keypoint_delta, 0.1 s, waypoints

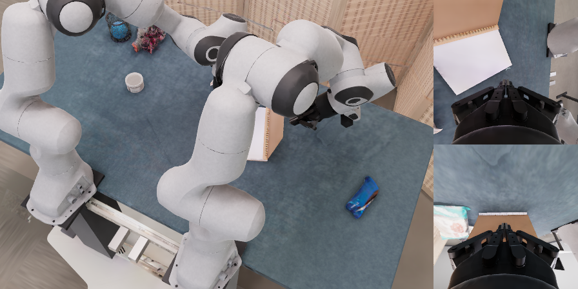R 247 1160 788, -64 77 8, -12 0 -99, 1. L 10 1169 800, -11 91 -41, -46 -41 -79, 2. Camera 1271, 0 86 52, 100 0 0

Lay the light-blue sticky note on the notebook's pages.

R500500500499500495500500504 L530543536517485475502486470
